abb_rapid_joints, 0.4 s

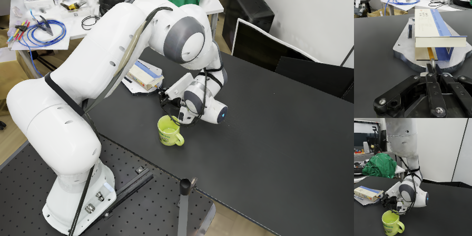R joints -15 61 -2 -109 82 108 11, 501 84 42, 17 92 -34, 98 -19 -2, 6. Camera -144 -395 1010, 48 29 -83, 51 -86 0
MoveAbsJ [-14.6,60.8,-1.8,-108.9,81.9,108.1,11.3], vmax, fine, tool0;
g_MoveTo 5.7;

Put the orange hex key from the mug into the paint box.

MoveAbsJ [-13.1,61.0,1.0,-109.1,86.6,111.4,10.5], vmax, fine, tool0;
g_MoveTo 0.2;
